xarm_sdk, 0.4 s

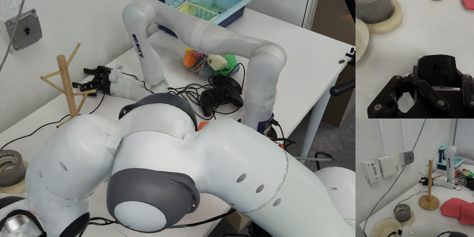R 595 334 36, 46 -48 -75, -72 -70 1, 61. Camera -79 414 974, 55 -47 -69, -65 -76 0
arm.set_servo_cartesian([594.8, 334.3, 35.7, 179.5, -41.2, -45.6])
arm.set_gripper_position(595)

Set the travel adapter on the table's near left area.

arm.set_servo_cartesian([597.2, 336.4, 28.2, 180.2, -41.6, -47.6])
arm.set_gripper_position(203)
